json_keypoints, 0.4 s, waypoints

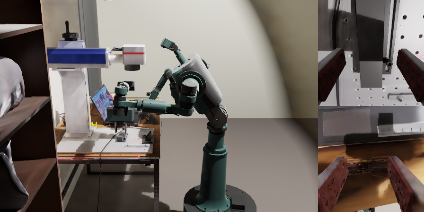R 536 -234 100, 49 0 -87, 0 -100 0, 36. L 626 173 69, 0 3 -100, -99 -11 -1, 50. Base. Head 17 64. Camera 106 1826 855, 16 -93 -34, -99 -17 0
{"right": {"points": [476.6, -234.2, 204.8, 536.0, -206.1, 100.6, 535.8, -261.7, 100.3]}, "left": {"points": [625.5, 169.3, 189.3, 590.9, 169.4, 69.2, 660.5, 177.4, 69.5]}, "base": [0.0, 0.0, 0.000], "head": [0.300, 1.119]}

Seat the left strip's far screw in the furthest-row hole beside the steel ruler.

{"right": {"points": [476.7, -234.1, 204.8, 536.1, -206.8, 100.6, 535.9, -260.9, 100.3]}, "left": {"points": [626.3, 173.8, 164.3, 598.5, 173.6, 44.1, 655.3, 180.2, 44.5]}, "head": [0.299, 1.118]}
